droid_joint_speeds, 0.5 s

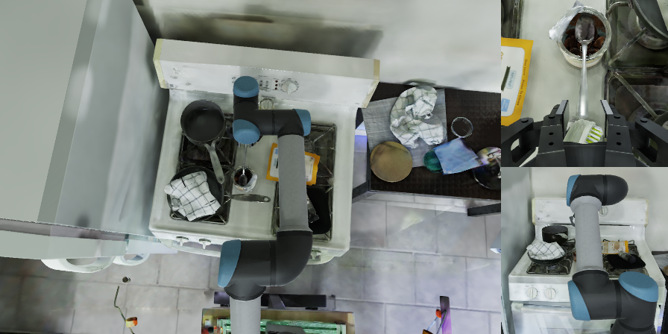R joints -174 -39 43 -76 -89 184, 717 219 303, -32 -1 -95, -4 100 0, 32. Camera 351 165 1597, 21 2 -98, 10 -99 0

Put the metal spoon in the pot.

[0.00, -0.03, 0.16, -0.13, 0.00, 0.01, 0.62]
